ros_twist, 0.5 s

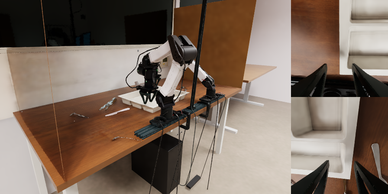R 452 -133 69, -6 8 -99, 100 7 -5, 49. L 158 231 83, 6 3 -100, 7 -100 -3, 49. Camera -530 913 428, 69 -66 -31, -69 -72 0

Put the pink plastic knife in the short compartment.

right_twist: {linear: {x: 0.012, y: -0.097, z: 0.033}, angular: {x: -0.19, y: -0.03, z: 0.07}}
right_gripper: {position: 0.050}
left_twist: {linear: {x: 0.052, y: 0.036, z: 0.016}, angular: {x: -0.03, y: 0.02, z: 0.50}}
left_gripper: {position: 0.050}
